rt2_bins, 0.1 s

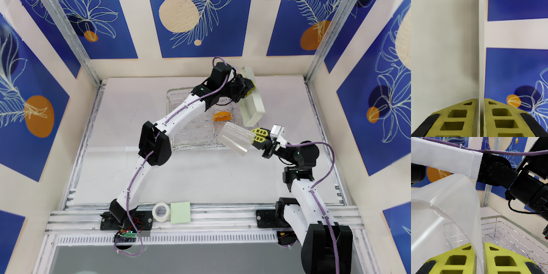R 232 -168 271, 47 88 12, 86 -48 17, 4. L 464 -206 248, 34 -89 -32, 4 -33 94, 3. Camera -171 -14 944, 50 1 -86, -1 -100 -1

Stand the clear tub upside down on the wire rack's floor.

0 128 128 128 128 128 128 255 128 129 126 129 128 128 255
